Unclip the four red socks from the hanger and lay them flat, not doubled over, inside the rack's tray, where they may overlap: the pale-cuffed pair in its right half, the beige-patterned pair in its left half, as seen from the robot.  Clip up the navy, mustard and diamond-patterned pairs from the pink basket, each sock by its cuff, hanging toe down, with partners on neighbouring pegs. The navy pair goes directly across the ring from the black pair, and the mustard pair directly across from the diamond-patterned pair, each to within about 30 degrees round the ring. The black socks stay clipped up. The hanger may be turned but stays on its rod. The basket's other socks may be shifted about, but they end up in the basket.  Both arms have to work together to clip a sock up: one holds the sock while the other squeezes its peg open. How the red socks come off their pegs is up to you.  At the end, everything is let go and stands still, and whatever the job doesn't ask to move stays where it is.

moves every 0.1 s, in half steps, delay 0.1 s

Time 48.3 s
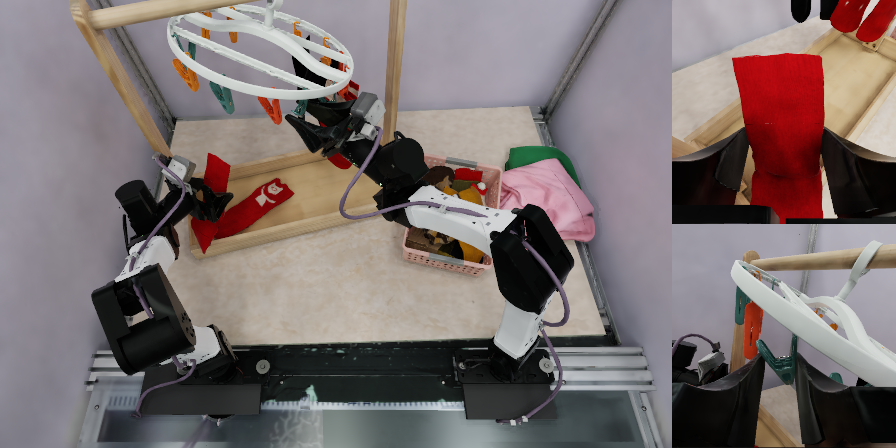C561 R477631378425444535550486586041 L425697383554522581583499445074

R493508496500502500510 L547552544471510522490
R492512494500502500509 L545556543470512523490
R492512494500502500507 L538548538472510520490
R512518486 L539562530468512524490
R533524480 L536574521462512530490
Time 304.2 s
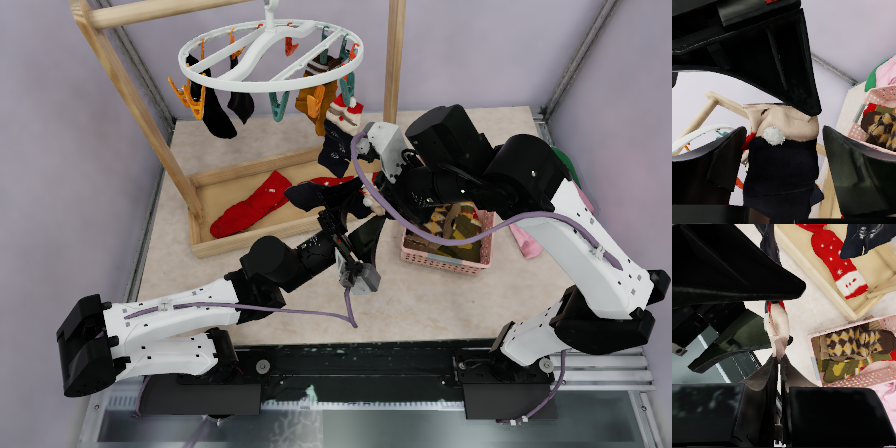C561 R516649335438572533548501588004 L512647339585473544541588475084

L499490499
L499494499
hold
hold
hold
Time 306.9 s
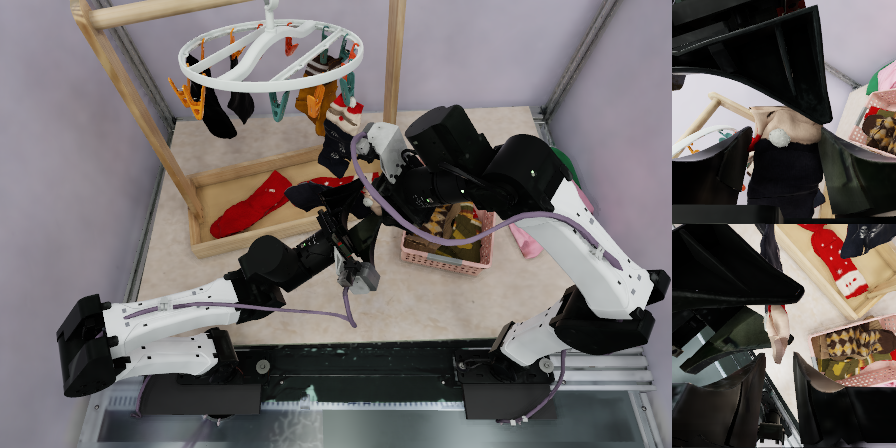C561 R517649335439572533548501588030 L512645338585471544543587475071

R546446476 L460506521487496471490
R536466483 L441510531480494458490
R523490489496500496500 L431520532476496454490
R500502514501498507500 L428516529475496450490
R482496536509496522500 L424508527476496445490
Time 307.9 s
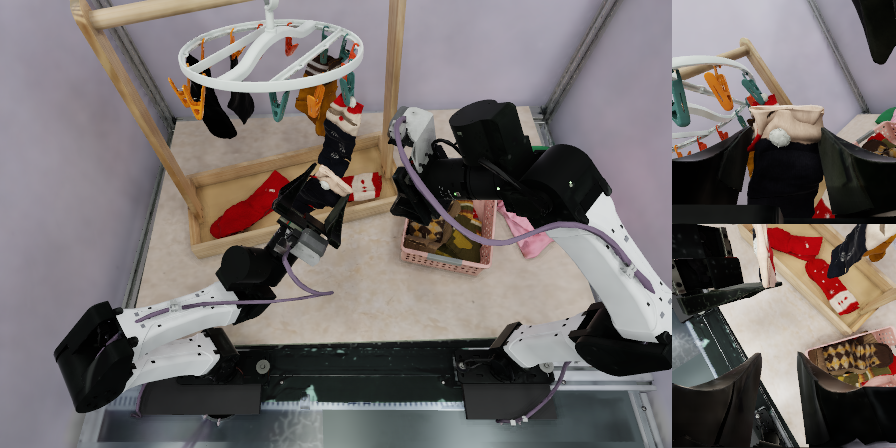C561 R519643340424553539548505587041 L491646350559445559580547464071

R434434570538490564505 L428530537469494447490
R437430570538490564506 L428534537471494448490
R441422569537492566500 L428538537469494449490
R446418565537492566500 L448536527474496464490
R448416562537492566500 L468530516481498477490
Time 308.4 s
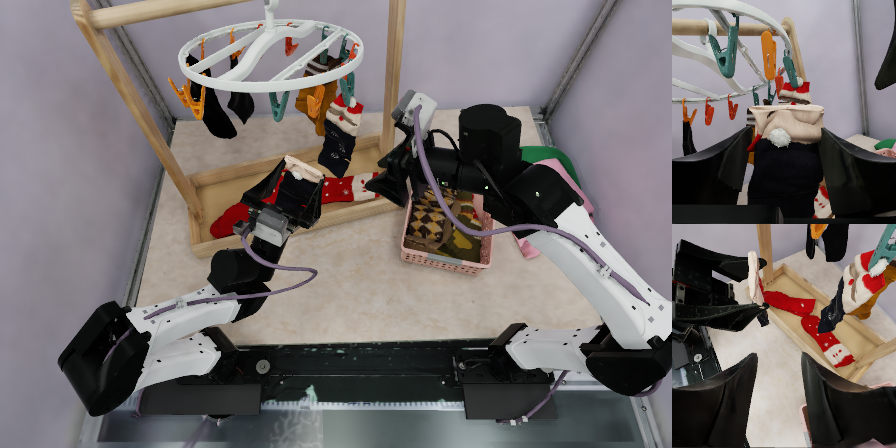C561 R510641351413525542545505589048 L480647356540439568591518463071

R453414558537492566500 L489528505488500490490
R456412558539492568500 L494530505489498497490
R458422558535494563500 L496532504490498501490
R464434553531494556500 L497534506490498504490
R475438543527496549500 L498530504491498505490
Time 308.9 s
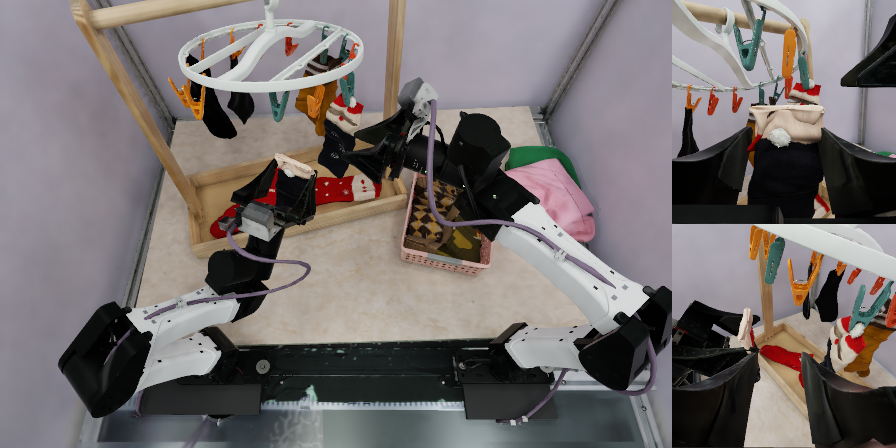C561 R500635362409488541540505591048 L477647357535439571592508462071

R489444527523498536500 L500520503496498504490
R495450521519498532500 L500510503
R498460518516498526500 L501508501
R496474523512500524500 L503504503
R494488525508500520500 L503504503
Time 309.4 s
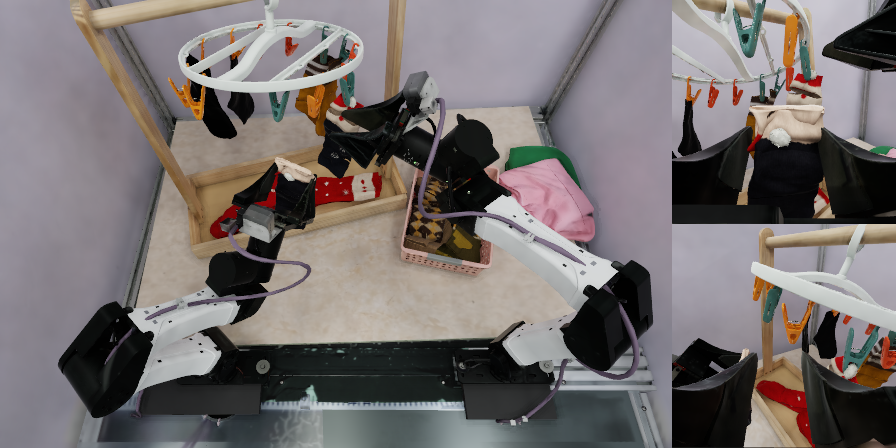C561 R496627366413466536537502593048 L476650357535440572592508462071

R493492528506500519500 L501504501
R495490527506500519500 L501502501
R496490525507502516500 L501502501
R501492521504502513500
R505492517503502509500
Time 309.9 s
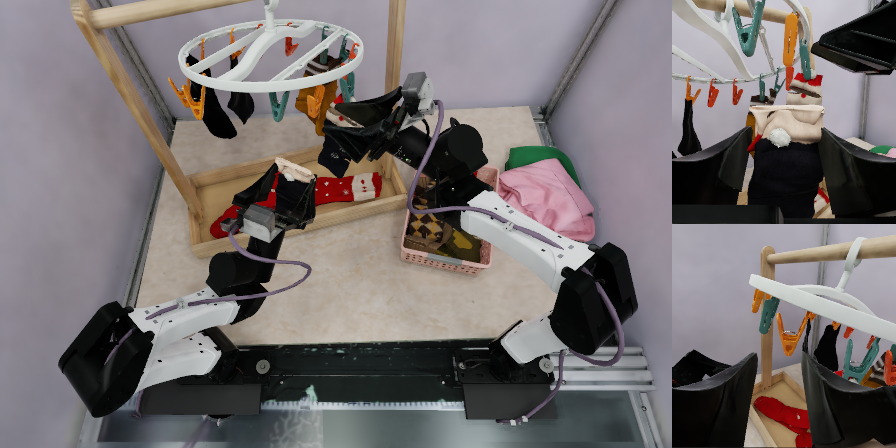C561 R494627369416457532535500594048 L477650357535441573592508462071

R505494514500504506500
R507498516
R505502517
R505502517
R504502516
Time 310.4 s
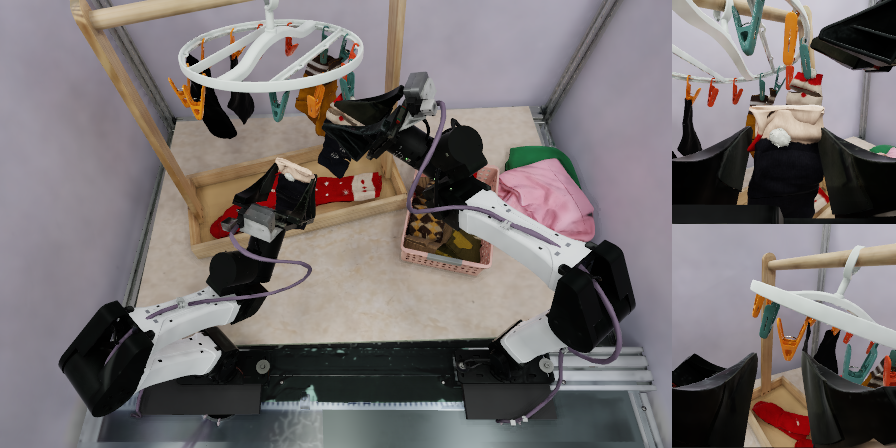C561 R494625369417455532535500594048 L477650358535441573592508462071

R502502514
R503500509
R503496503
R503492500
R501494499
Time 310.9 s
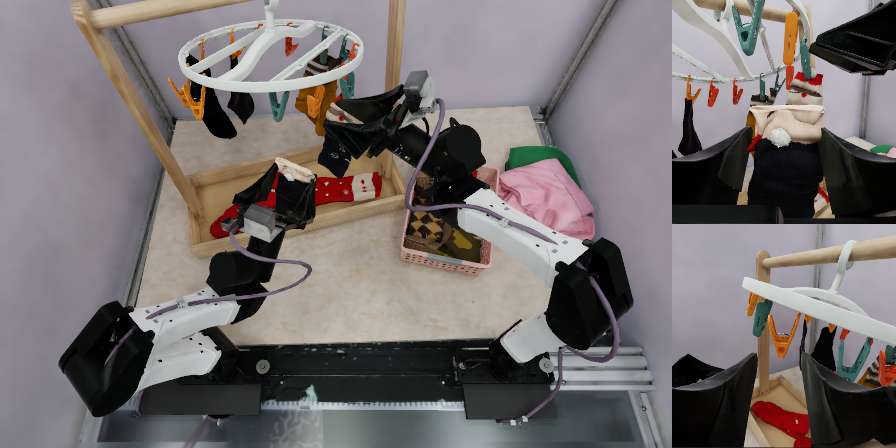C561 R494627371417455534537502593048 L477650358535441573592508463071

R500494497
R500494497
R500494497
R500494497
R500494497
R500494497
R500494497
R484482507493504504508
R470470515483510508508
R465474519483510505506
R463498519482506501500
R470524523483504494500
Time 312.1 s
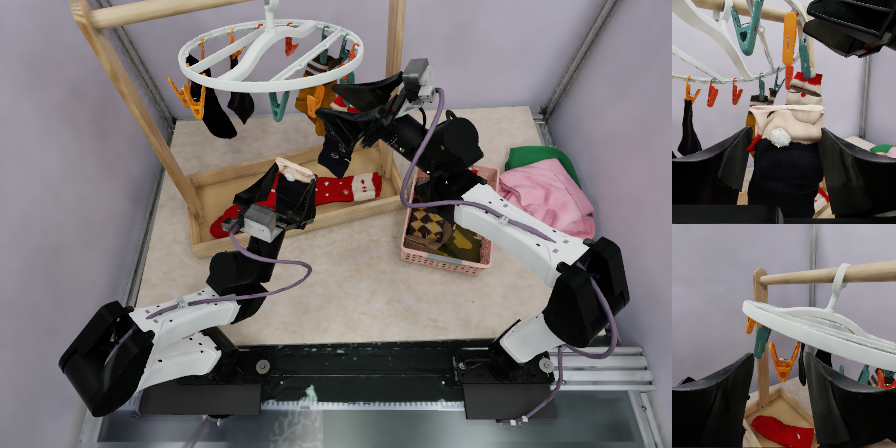C561 R491618372422450537540505591055 L477650357535441573592509462071

R472530526485504492500
R472524520489502494500
R473516512493500496500
R479516506495498494500
R483518505495498494500
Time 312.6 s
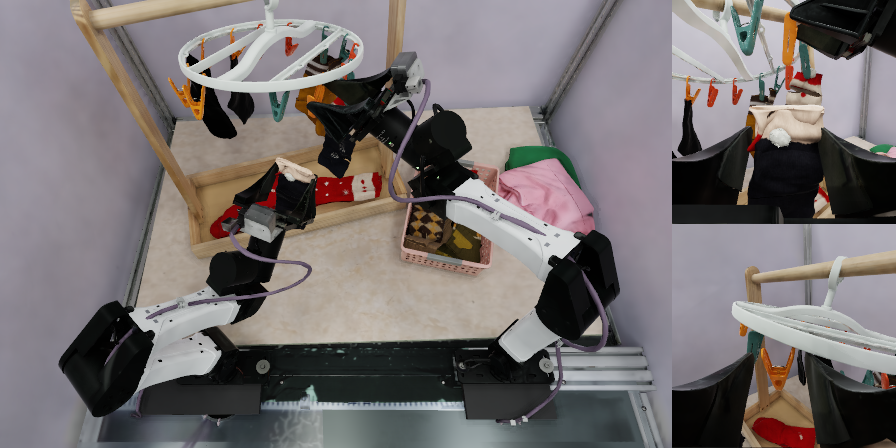C561 R489620376422453541542509590055 L477650357535441573592509462071

R486516502495498494500
R487516501496498496500
R487516501496498496500
R487518501496498496500
R489516500496498496500
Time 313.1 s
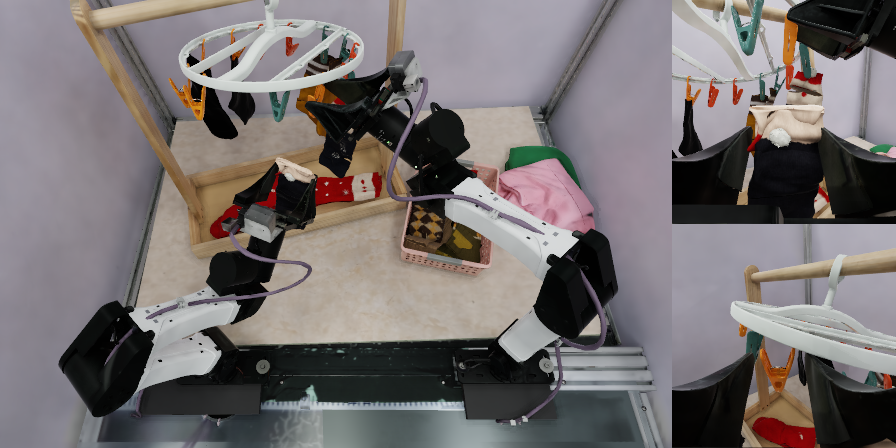C561 R488620376422453541542509590055 L477650357535441573592509462071

R492512500
R497506500
hold
hold
hold
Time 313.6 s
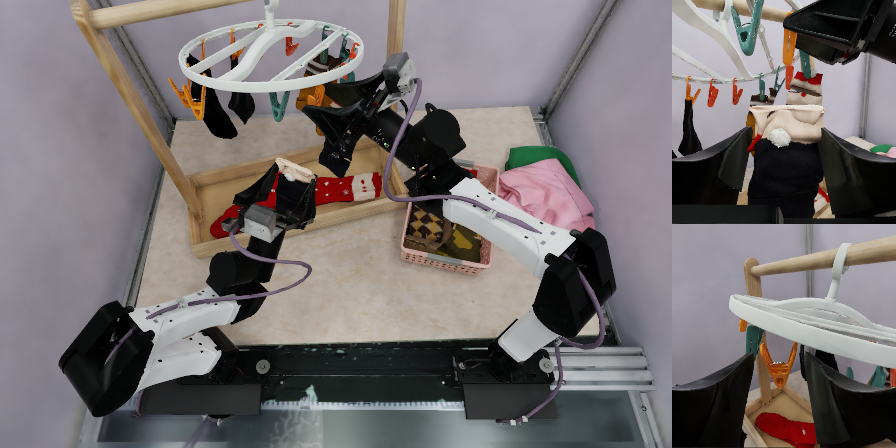C561 R487622376421456542542510590055 L477650357535441573592509462071

hold
R500496506490502507490
R498496510480504513490
R501496513468508519478
R502500514463508521485
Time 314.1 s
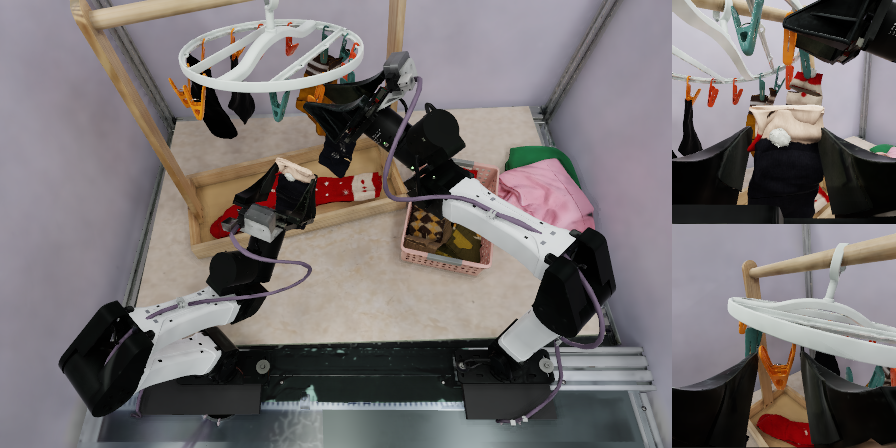C561 R487622376423455545542517589042 L477650357535441573592509462071

R504502513470506517460
R508500512481506512467
R508496506488504508477
R507494502494502505483
R507494502496502504483
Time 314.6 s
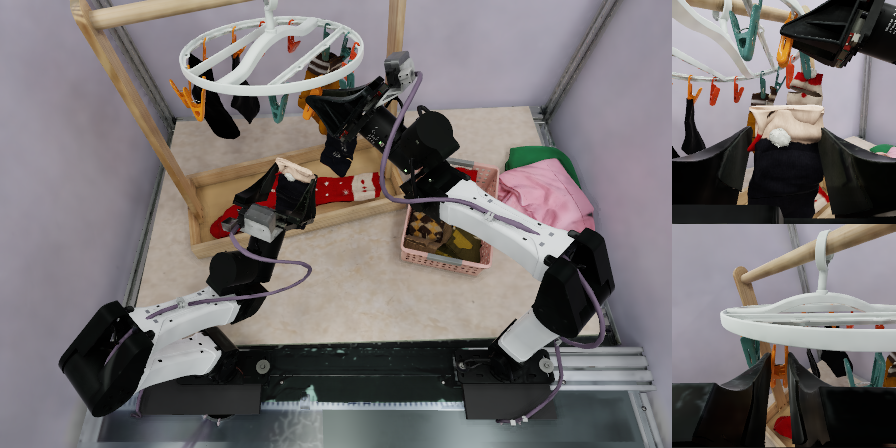C561 R486623377426457552543529585018 L477650357535441573592509462071

R507494502497502503483
R507494502
R508494503
R521496513499492501490
R535496522500480503490
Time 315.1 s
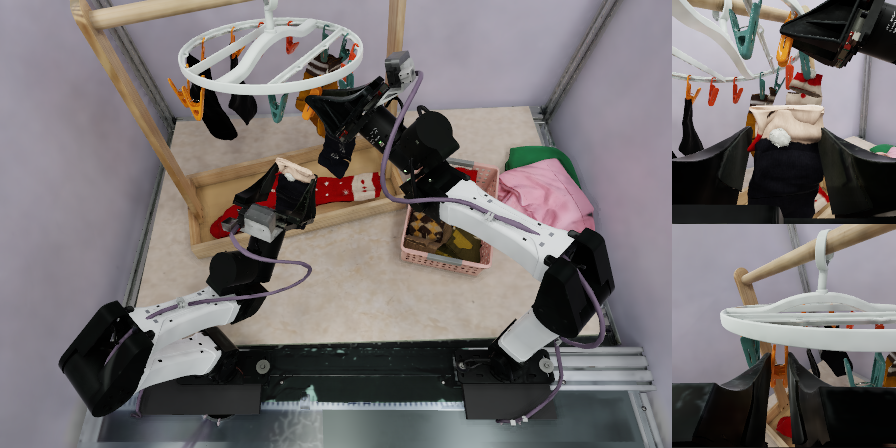C561 R486622377426457552542531585018 L477650357535441573592509462071

R544496527501468501490
R548498531503460500490
R533510524501464499490 L519492520494498500490
R515526513499468496490 L540484542492494500490
R501534504497474494490 L548478554489492500490
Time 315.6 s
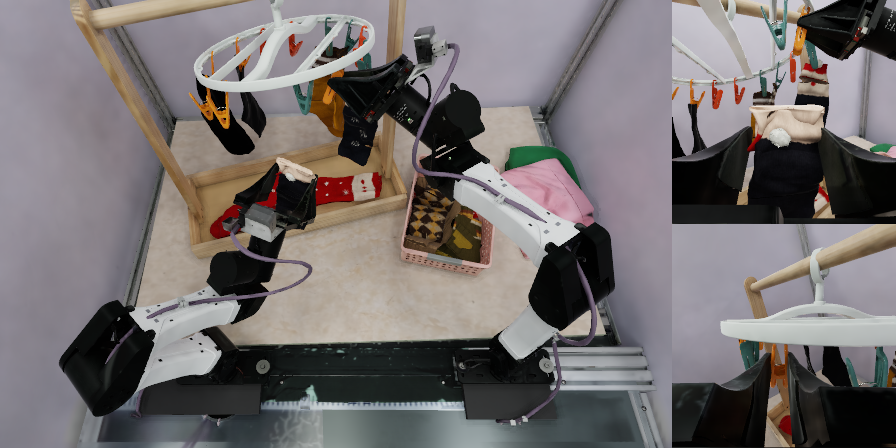C561 R495619383422454542529532590018 L478650359535442573592509462071

R496530498499482496490 L555470561487490498490
R496520498502488496490 L549472555486490497490
R496516498503492497490 L546470552487490495490
R496516498504492496490 L533482538490492495490
R496516498504492496490 L526486531492492497490
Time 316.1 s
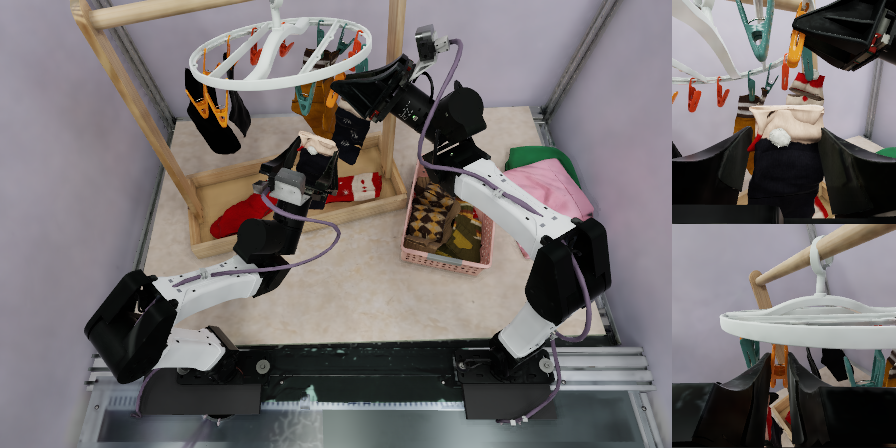C561 R496621383419455538524534591018 L487646371532448579594507466071

R496516498504494496490 L523486525492492497490
R494514497504494496490 L525478523494494497490
R496510496503496497490 L523478519494494497490
R496508496 L519484515494496497490
R496504496 L518486513496496496490
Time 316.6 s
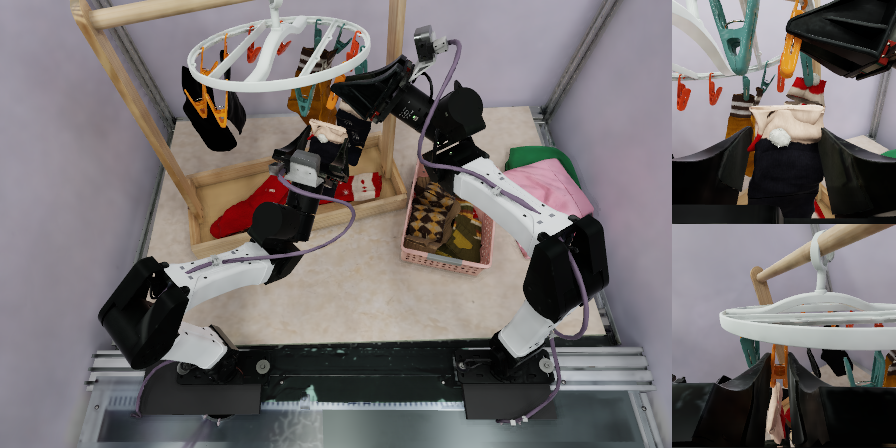C561 R496623384417456536522533592018 L492645376530451582595506469071

R499502496 L517484512
L517482512497496497490
L517482509
L513480505
L511482500
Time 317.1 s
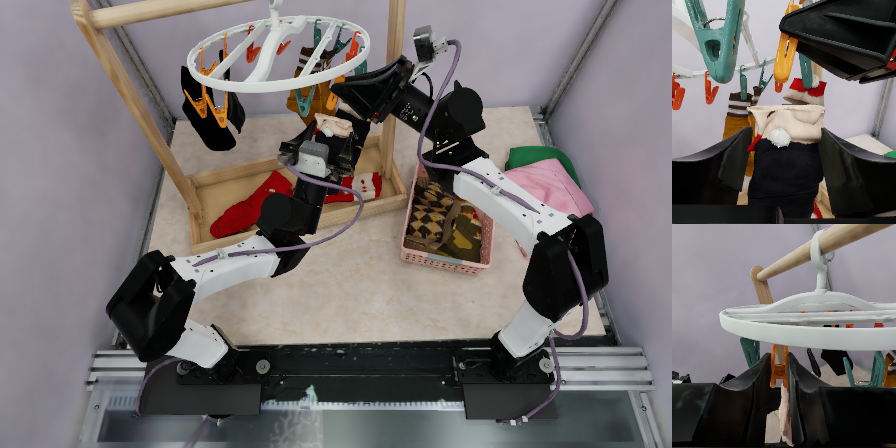C561 R496623384417456535522533592018 L494645379528454584595506471071

L509486497
L507484496
L506482495
L506482495
L504484496
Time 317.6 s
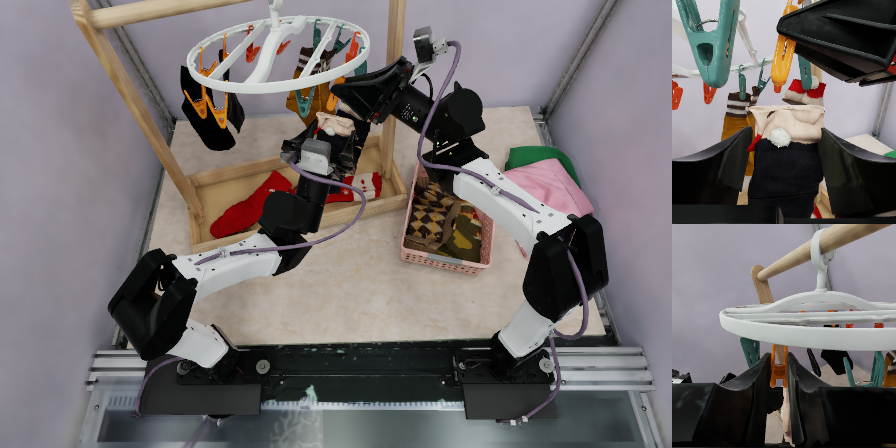C561 R496623384417456535521532592018 L495644379528454584596505471070

L501490499
hold
hold
hold
hold
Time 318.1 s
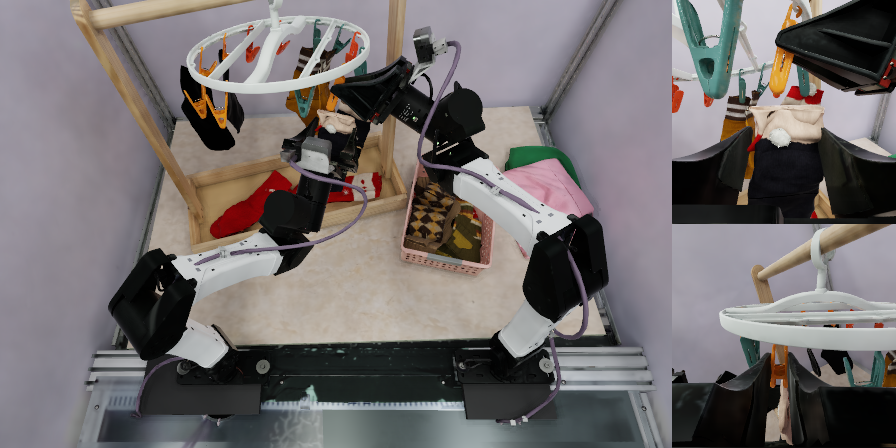C561 R496623384417456535521533592018 L495643379527453584596504472070

hold
L493490496490498501490
L486482491480496505490
L486480491481496504490
L483478488489498500490
L486488491494500497490
L494504497493502498490
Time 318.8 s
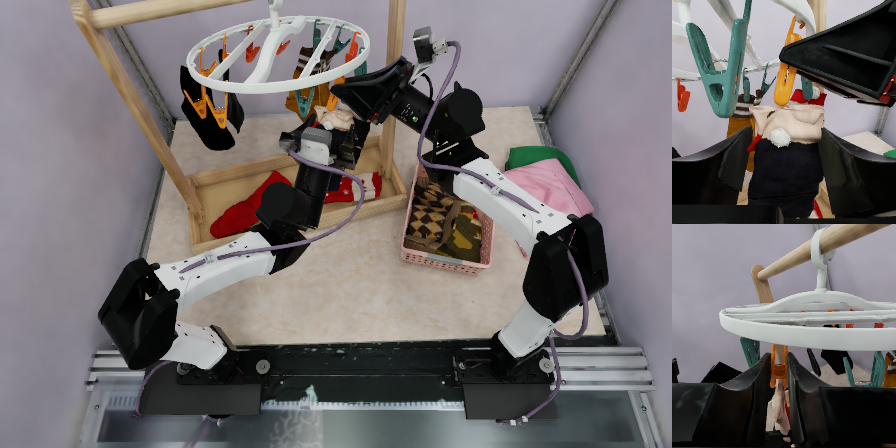C561 R496623384417456535521533592018 L494640379526459587596506474070

L496504496
L495498494
L492492494500502494490
L492488494503500494490
L493492496
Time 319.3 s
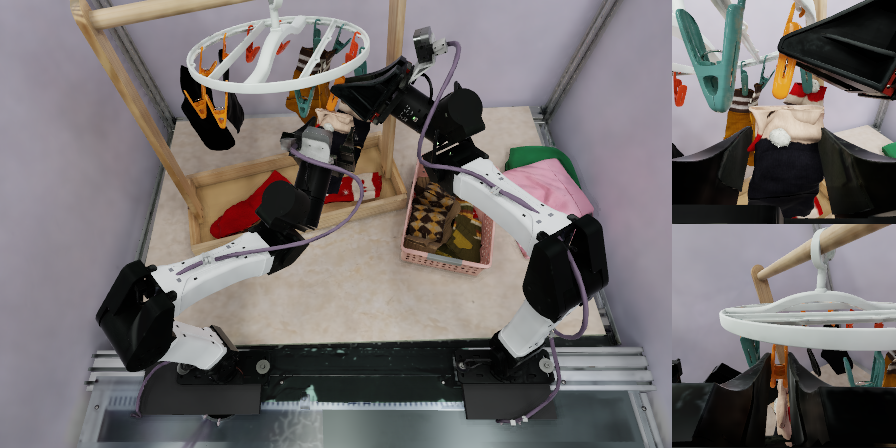C561 R496623384417456535521532592018 L494641378527462588596505473070

hold
hold
hold
L499494501
L500488503
L501484504
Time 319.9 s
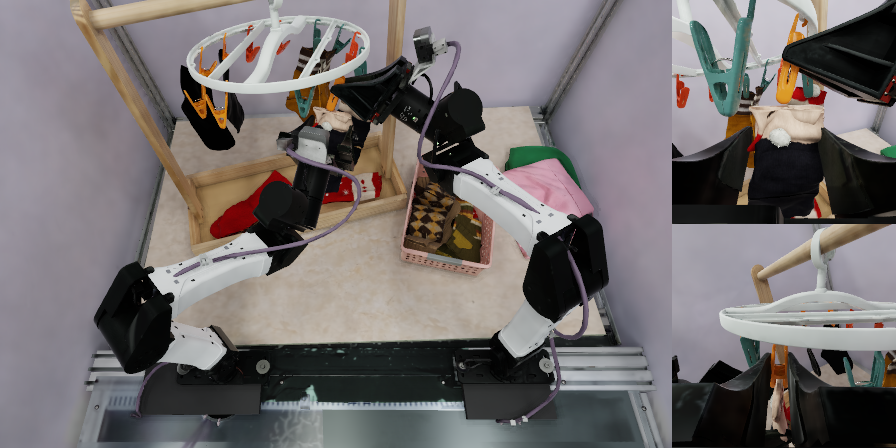C561 R496623383417456535522532592018 L494640378527461588596504473070

L503476506
L505464509
L507454513
L508464512
L507480510
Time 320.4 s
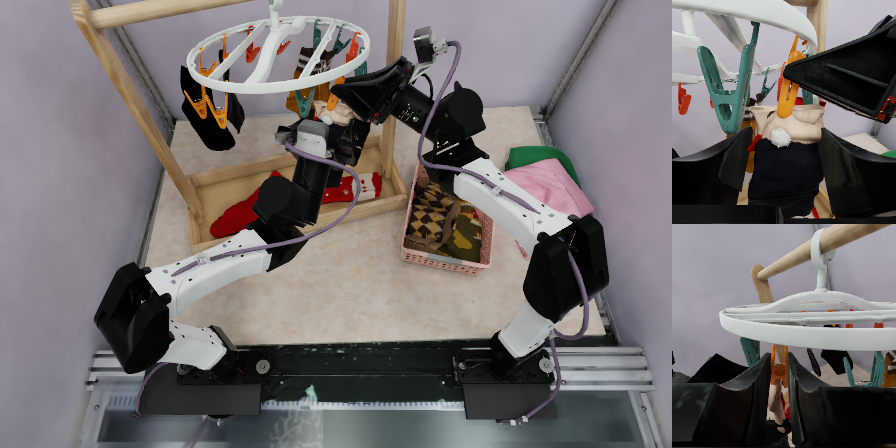C561 R496623383417456535522533592018 L494636379526460588596504473070

L505488509
R499502501 L504488507
R499502501 L504486507
R497504500 L503486506
R497504500 L501486504
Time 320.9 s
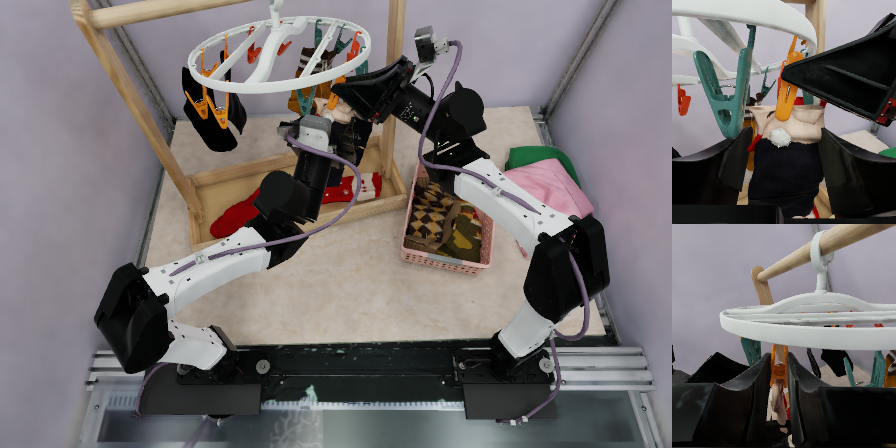C561 R496622383418456535522533592018 L495636379527463589596504472070

R496504501 L500486503
R497506503 L497484500
R496506501 L497484500
R496506501 L497486497
R496506501 L497486497
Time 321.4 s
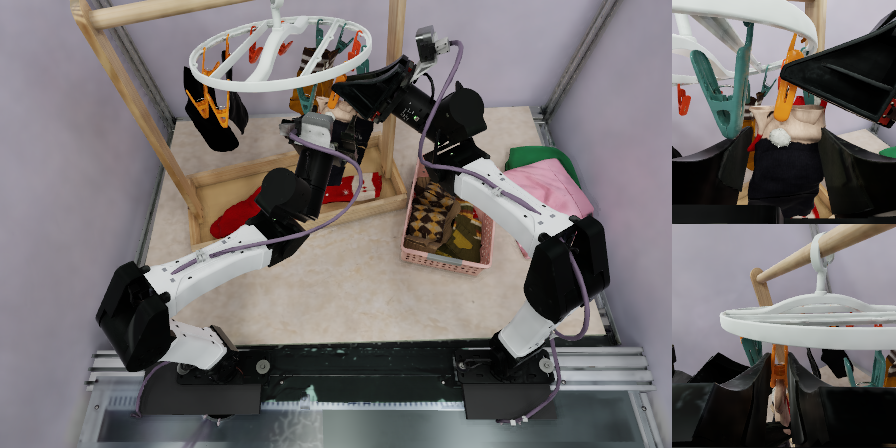C561 R496622384418455536522533592018 L495636380527463589596505473070

R496506501 L497488497
R497506500 L497488497
R497506500 L497486494
R497504500 L496486490
R497504500 L496486490
R497504500 L496486490
R497504500 L496486490
R497504500 L496486490
R497504500 L496486490
R497504500 L497488491
R497504500 L497488491
R497504500 L497488491
R497504500 L497488491
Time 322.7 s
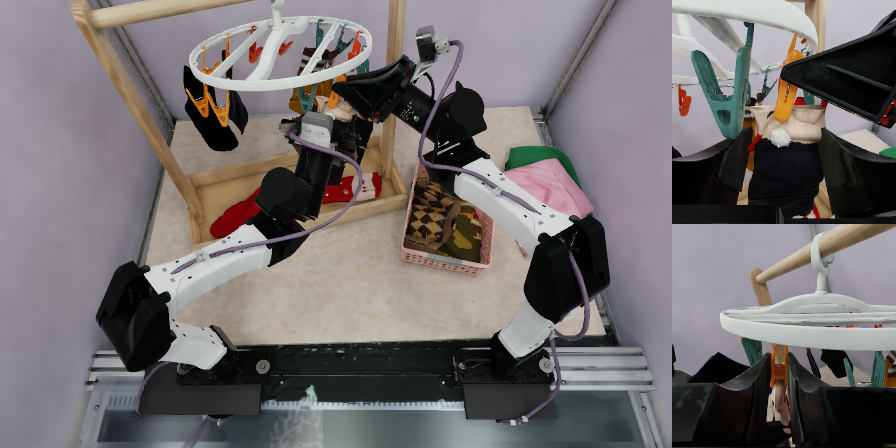C561 R496622384418455536523533592018 L495636380527463589596505473070

R497504500 L496488493
R497504500 L495488494
R497504500 L495490494
R496504498 L496492496
R496504498 L497496497
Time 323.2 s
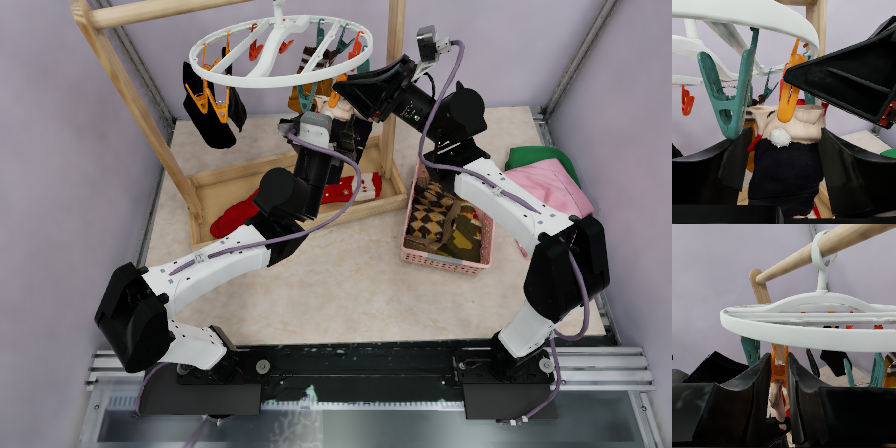C561 R497622384418455536523533592018 L494635380527462589596505473070

R494504497
R494504497
R496504498
R496504498 L503494503
R496504498 L503490506
R496504498 L503490506
R496504498 L504490504
R496504498 L506490503
R496504498 L506490503
R496504498 L506490503
R496504498 L506490503
R496504498 L506490503
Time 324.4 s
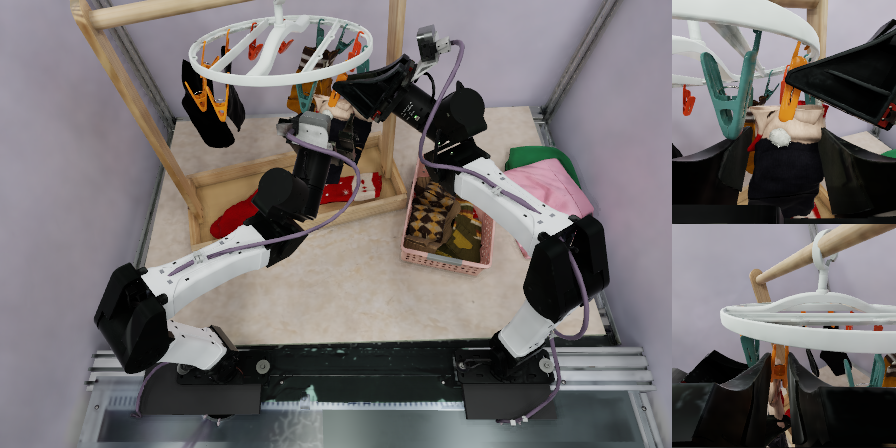C561 R497622384418455536523532592018 L494634380527462588596505473070

R497506500 L506492503
R497508500 L506496503
R497510500 L506498503
R497510500 L506500503
R497512500 L504502502
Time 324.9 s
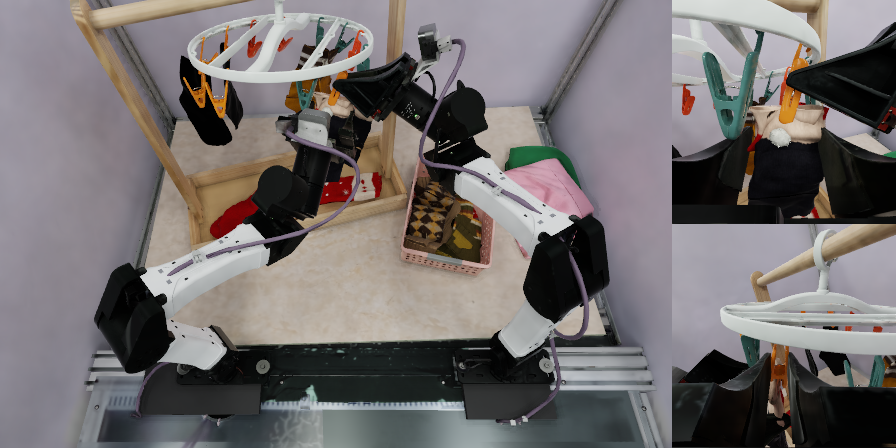C561 R497621384419454536523532592018 L494633380526461589596504473070

R496512498 L504502502
R496512498 L504502502
R496512498 L503502500
R496512498 L503502500
R496514498
R496514498
R496514498
R496512498
R495510494497496497514 L504504502
R493508493497496497509 L503508503
R492506488497496497522 L503508503
R504494496496504501513 L497530508491496503490
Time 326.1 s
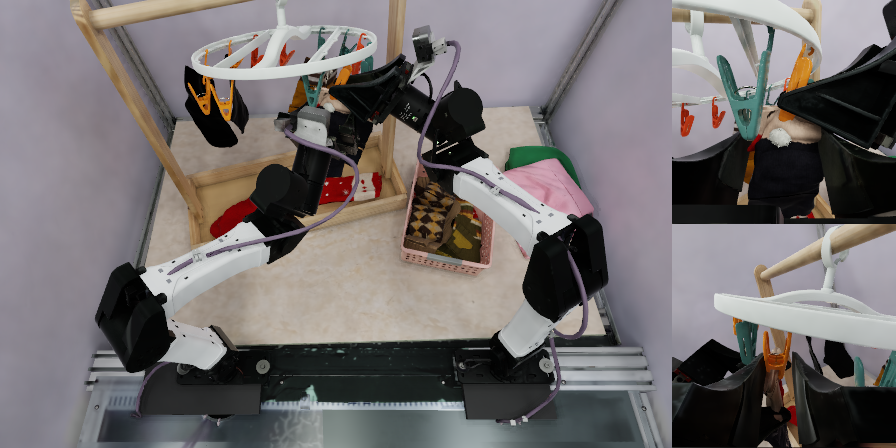C561 R495622383417455533521530593029 L495630379528458586596505471070

R503498497493504501511 L497534508490496501490
R503498494493502501500 L497534508490496501490
R502498493493500501500 L498534507489496500490
R502498493491500503500 L497536508489496500490
R502506493491500503500 L498540507489496500490
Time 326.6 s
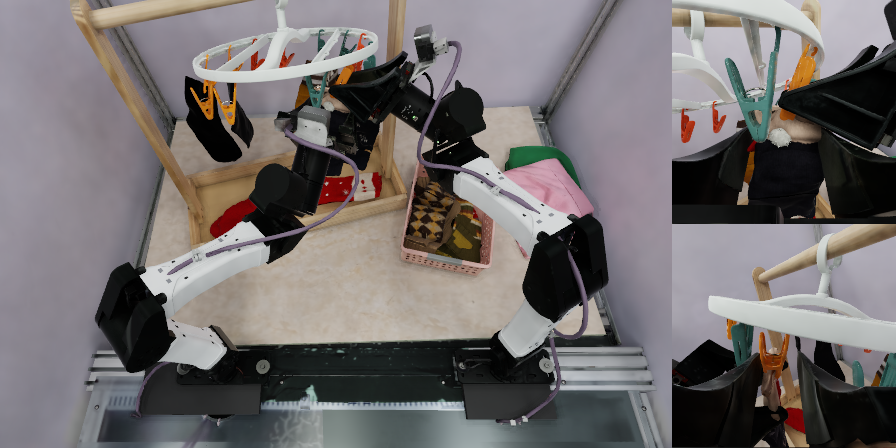C561 R496622383417455534522529593039 L495629379528457586596506471070

R502512493491500503500 L498542507490496501490
R502518493491500503500 L498546507490496501490
R502524493491500503500 L498548507490496501490
R502520493491500503500 L498550507490496501490
R502514493491500503500 L498550507492496500490
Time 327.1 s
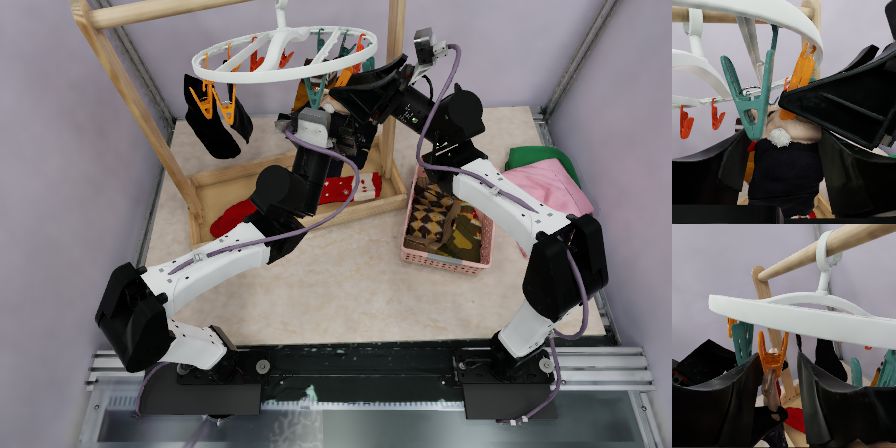C561 R496623383418455534522529593039 L495631379529458586596506471070

R502510493490500501500 L498550507492496500490
R502506493491500503500 L498546507492496500490
R502504493491500503500 L498544507490496501490
R502504493491500503500 L498544507489496502490
R502504493491500503500 L498544507489496502490
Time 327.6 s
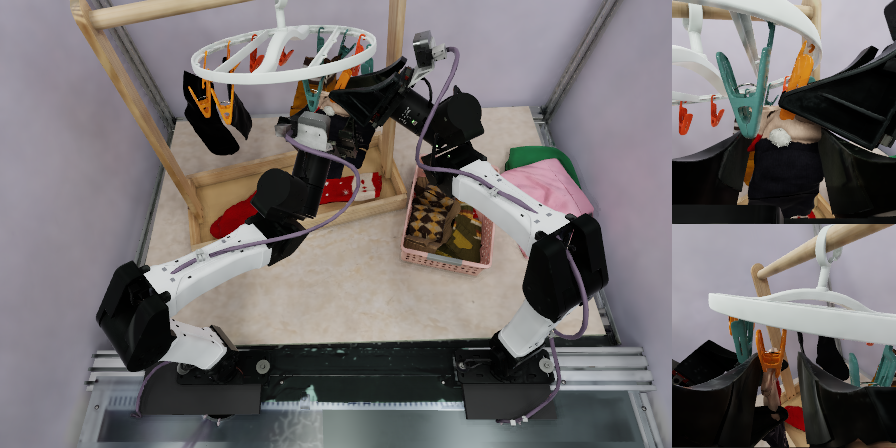C561 R496624383417455534522529593039 L495632379528457586596505471070

R502502493493500501500 L498542507490496501490
R502502493493500501500 L498542507489496502490
R502500493494500503500 L498540507489496502490
R504494493494500503500 L500534508490496504490
R504488493 L501526507493498504490
